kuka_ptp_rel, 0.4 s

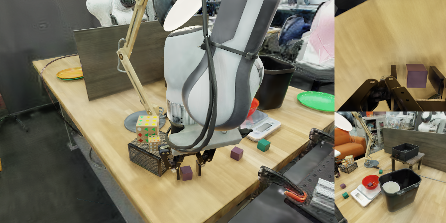R joints 58 24 -13 -146 22 166 48, 331 274 18, -2 -2 -100, 44 90 -3, 50. Camera 27 563 433, 70 -52 -49, -61 -79 -2

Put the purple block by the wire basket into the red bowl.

PTP_REL {A1 0.36, A2 -0.14, A3 -0.40, A4 0.01, A5 0.39, A6 -0.32, A7 -0.31}
GRIP(10.4)
